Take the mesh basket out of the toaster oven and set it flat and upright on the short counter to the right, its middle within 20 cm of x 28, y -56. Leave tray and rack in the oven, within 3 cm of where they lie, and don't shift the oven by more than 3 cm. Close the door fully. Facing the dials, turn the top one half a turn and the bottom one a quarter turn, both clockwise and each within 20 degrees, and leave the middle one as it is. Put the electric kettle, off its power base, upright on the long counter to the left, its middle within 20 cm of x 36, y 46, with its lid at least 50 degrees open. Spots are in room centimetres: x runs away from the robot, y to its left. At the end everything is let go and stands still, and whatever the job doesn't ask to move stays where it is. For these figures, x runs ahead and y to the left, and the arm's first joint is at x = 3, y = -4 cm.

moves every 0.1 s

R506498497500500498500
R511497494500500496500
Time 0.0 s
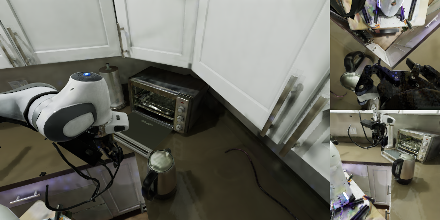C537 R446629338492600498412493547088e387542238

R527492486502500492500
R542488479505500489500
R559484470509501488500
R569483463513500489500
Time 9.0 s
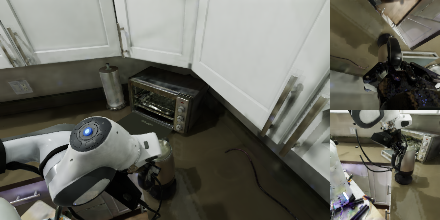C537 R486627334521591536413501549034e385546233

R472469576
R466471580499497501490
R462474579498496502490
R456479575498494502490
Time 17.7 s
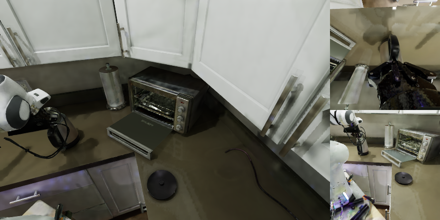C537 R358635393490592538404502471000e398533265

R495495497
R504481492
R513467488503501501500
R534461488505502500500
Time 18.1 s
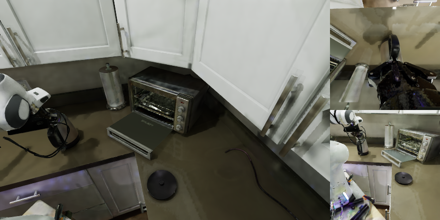C537 R360632393490591539404502471000e399533262

R552459489508503499500
R558465489509503499500
R558472490509504498500
R545480491507503498500
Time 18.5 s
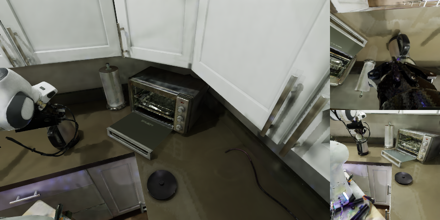C537 R375624392492589546403504475000e402535251

R532484493506502498500
R519489496504501498500
R511491498503501499500
R507493499503500499500
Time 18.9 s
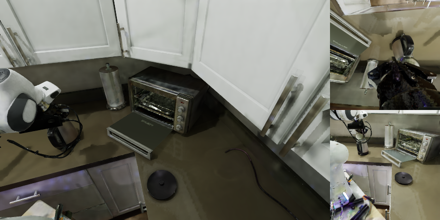C537 R380622390493588548403505476000e402537247

R506493500
R506493500
R506492501
R505493501
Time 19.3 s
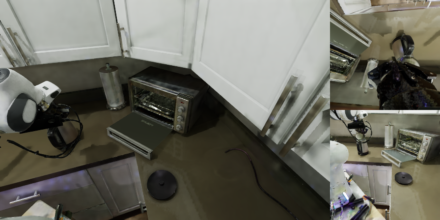C537 R380621390493587548403506476000e402537246

R504495501
R503498500
hold
hold
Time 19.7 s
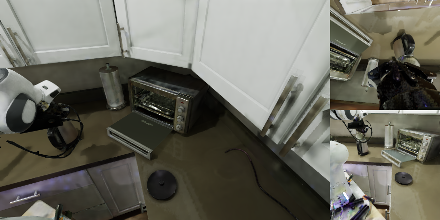C537 R381620390493587550403507476000e402538245

hold
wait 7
R505500504501498499500
R512501507502495497500
R530502515504489494500
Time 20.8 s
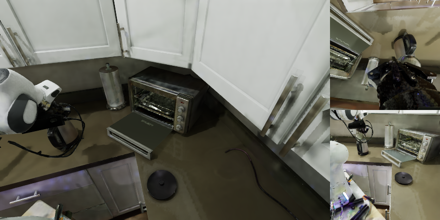C537 R384620391494586551404509473000e403537245

R545504522506483491500
R561506531508478487500
R568509537509475485500
R569511541509476483530
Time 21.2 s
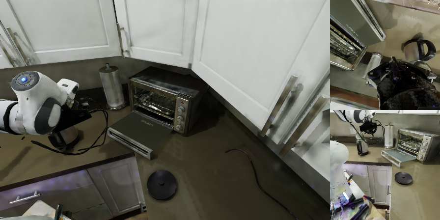C537 R404620399494581558413525457001e408536251

R568512545508477481530
R568510549507481479527
R569508553506483478518
R570508556505487477510
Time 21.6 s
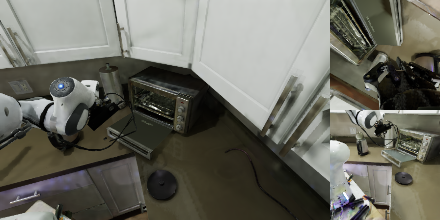C537 R426623409499577564430545445029e414534263

R572508557504490475500
R573508558502494474500
R574508558501497472500
R572507557499500472500
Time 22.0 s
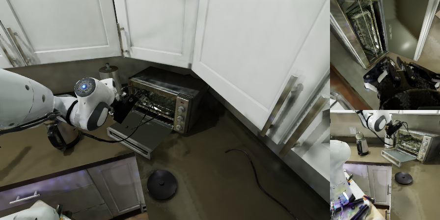C537 R449625421514573567446562443030e415533281

R569506556498503473500
R560505550497504476500
R552503544498506479500
R536500536499505485500
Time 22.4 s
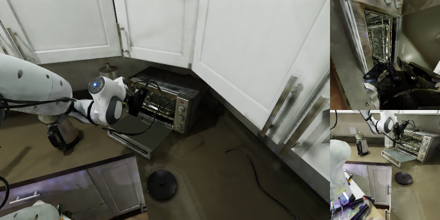C537 R468628431532570564461571442030e409536298

R523498531500504489500
R511496523500503494500
R505495517501503497500
R501495513
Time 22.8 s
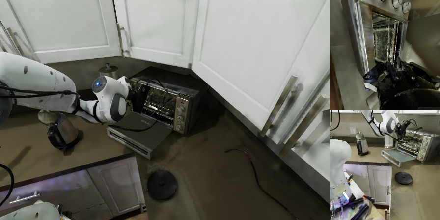C537 R473628436538568563466574442030e406539306

R498495510
R497495509
R497495509
R497496508
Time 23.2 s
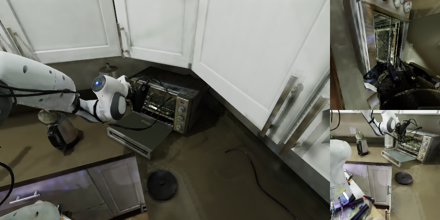C537 R472627437539567563465574443030e405539307

R498498505
R500500502
hold
hold
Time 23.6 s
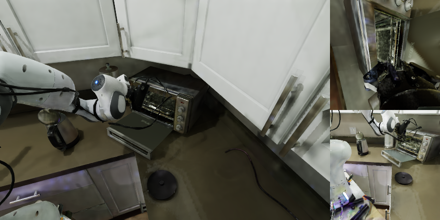C537 R472627438540567563464575444030e404540308

hold
hold
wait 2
R503506503
R506511508
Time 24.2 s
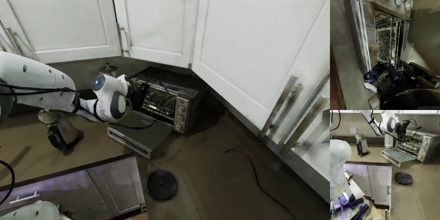C537 R472627439540567563464575444030e405540309

R514523519
R521532529
R525536534
R527537537
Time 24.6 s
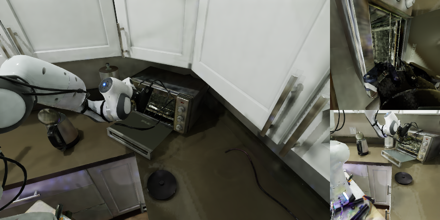C537 R477635444539569561463573442030e409544316

R523532535
R519527533
R514519528503499499500
R511514524503499499500
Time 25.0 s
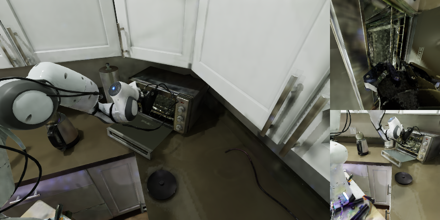C537 R482643451540568561463573442030e413550325

R507508517
R504508511
R502506507
R501504505
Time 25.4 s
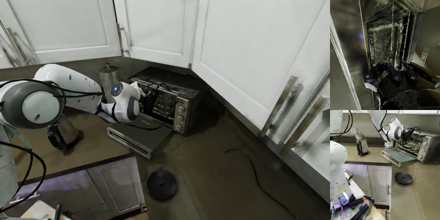C537 R483644453540568561464574443030e414553327

R500503504
R500502503
R500501502
hold
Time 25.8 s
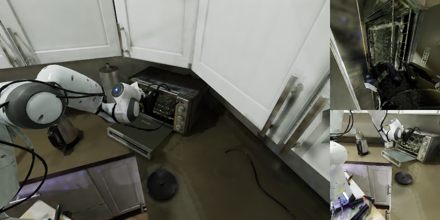C537 R483645454540567563464574444030e414553328

hold
hold
hold
R500500500500500500486
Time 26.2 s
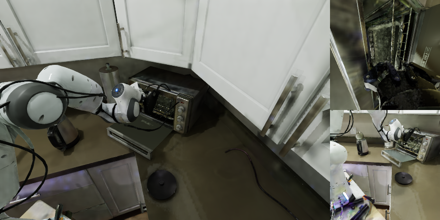C537 R483645454540567563464574444029e414554328

R500500500500500500486
R496500494497500502486
R492504487494500504500
R487505479489500507494
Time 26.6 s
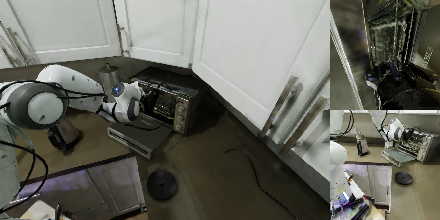C537 R483644455539567563464575444014e415553327

R483506472484500509500
R480506466480500511493
R479506463479500512500
R478506462478500513492
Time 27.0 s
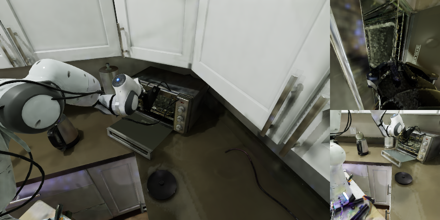C537 R480643450533578553458562434009e417549321

R479505463478500513493
R477503460477500513492
R476499458478500513494
R473495452482500511500
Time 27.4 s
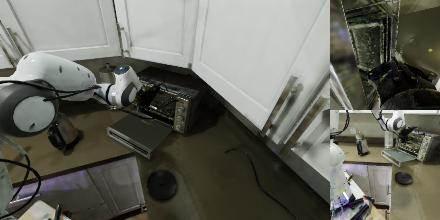C537 R474645440522591535451541423004e417545316

R470493447486500508500
R463494435491500505500
R455495424495500503497
R449496413496500502496
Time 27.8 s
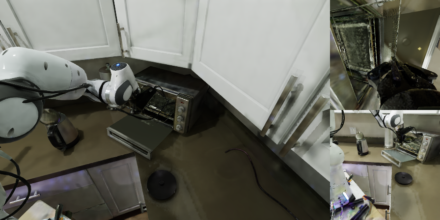C537 R466644428516595528450532420004e415541308

R446495407
R446494407
R448494410
R455494421
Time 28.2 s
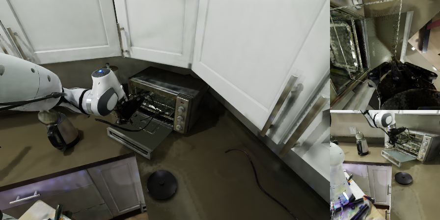C537 R452645407515596525451529418004e409534289

R462493431502502499496
R472493447502502498496
R481492461503503498496
R490492475503503498496
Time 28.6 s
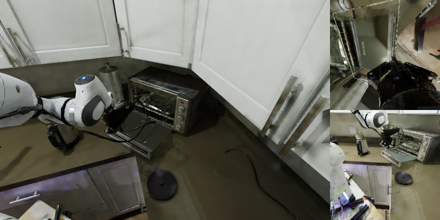C537 R443645393514596524451528418004e405532276

R495492484503503498496
R498493490503503498496
R499493493503502498496
R500494494503502498496
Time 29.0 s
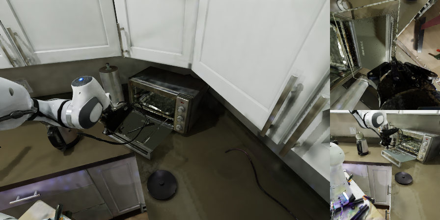C537 R443644392515596524451528418004e404532273

R500493494503502498496
R499494494502502499496
R499495495
R500497497
